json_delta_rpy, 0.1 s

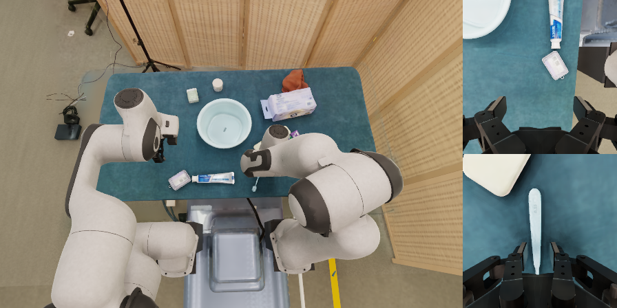R 297 -138 27, -16 8 -98, -38 -93 -1, 31. L 322 251 291, -3 2 -100, -100 0 3, 85. Camera 17 3 1126, 31 0 -95, -3 -100 -1

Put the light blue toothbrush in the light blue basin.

{"right": {"position": {"x": -0.1, "y": -0.2, "z": 0.5}, "grip": 0.00}}
